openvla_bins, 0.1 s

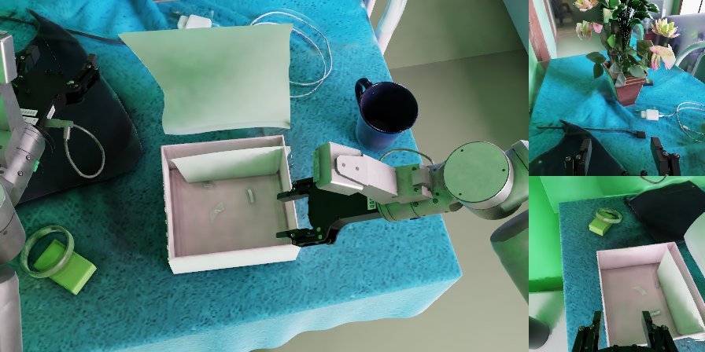R 31 54 720, -81 20 56, 3 -93 37, 47. L -268 -155 706, 11 -77 62, 99 13 0, 70. Camera 852, 5 -39 -92

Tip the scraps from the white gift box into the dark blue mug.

128 131 129 128 128 125 167 128 128 128 128 128 128 255
